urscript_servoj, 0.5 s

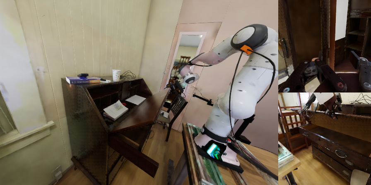R joints -16 -8 -41 -144 73 147 -24, 364 -401 206, 72 -4 -69, 69 -5 72, 60. Camera 348 584 438, 32 -89 -32, -91 -39 16
servoj([-0.2755, -0.1391, -0.7126, -2.5060, 1.2798, 2.5597, -0.4120])
rq_move(81)

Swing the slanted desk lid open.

servoj([-0.2863, -0.1160, -0.8170, -2.5730, 1.5219, 2.4069, -0.7455])
rq_move(83)
